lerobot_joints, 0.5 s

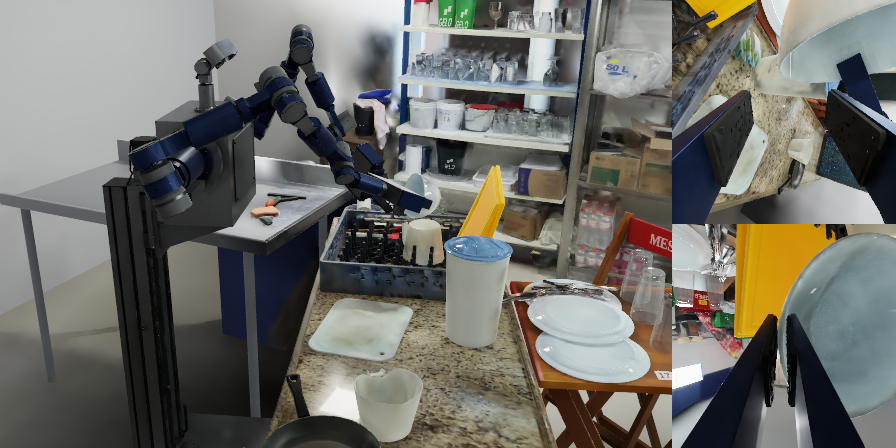R joints 23 111 -48 -72 18 25 -42, 571 76 309, 67 62 -40, -65 76 8, 6. L joints -61 107 107 -133 61 66 63, 474 153 284, 65 -58 -49, 28 -42 87, 50. Camera 521 -1774 918, -10 93 -34, 99 11 0
{"right_j1.pos": 23.2, "right_j2.pos": 111.2, "right_j3.pos": -47.7, "right_j4.pos": -72.2, "right_j5.pos": 17.9, "right_j6.pos": 24.6, "right_j7.pos": -42.0, "right_grip.pos": 6, "left_j1.pos": -60.9, "left_j2.pos": 106.5, "left_j3.pos": 106.9, "left_j4.pos": -132.7, "left_j5.pos": 60.8, "left_j6.pos": 66.5, "left_j7.pos": 62.8, "left_grip.pos": 58}

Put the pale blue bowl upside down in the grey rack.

{"right_j1.pos": 23.3, "right_j2.pos": 111.5, "right_j3.pos": -47.5, "right_j4.pos": -72.2, "right_j5.pos": 18.3, "right_j6.pos": 24.6, "right_j7.pos": -41.9, "right_grip.pos": 0, "left_j1.pos": -55.5, "left_j2.pos": 106.1, "left_j3.pos": 106.6, "left_j4.pos": -122.9, "left_j5.pos": 61.3, "left_j6.pos": 64.7, "left_j7.pos": 59.2, "left_grip.pos": 58}
